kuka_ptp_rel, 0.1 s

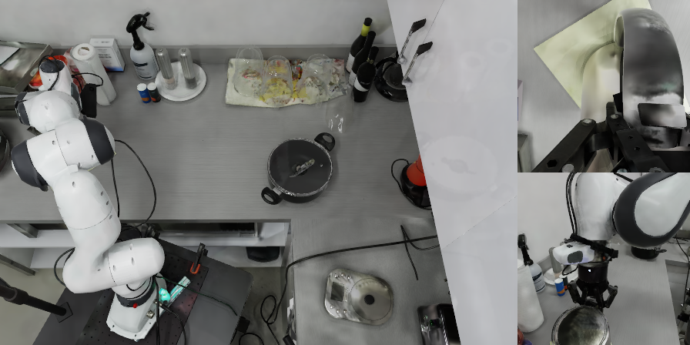R joints 36 25 11 -109 7 138 -79, 422 486 185, -9 17 -98, -87 -50 -1, 39. Camera -122 -452 1474, 42 16 -89, 35 -94 0

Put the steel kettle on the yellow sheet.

PTP_REL {A1 0.05, A2 0.03, A3 -0.05, A4 -0.02, A5 0.05, A6 0.05, A7 -0.02}
GRIP(0.3)
